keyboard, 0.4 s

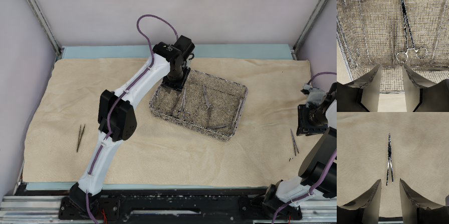R 477 851 425, 0 94 34, 100 0 0, 26. L 15 829 593, 12 95 30, 92 0 -38, 29. Camera 934, -1 86 52, 100 1 0

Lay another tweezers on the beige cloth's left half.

R> a3 r7 s5 k1 j1
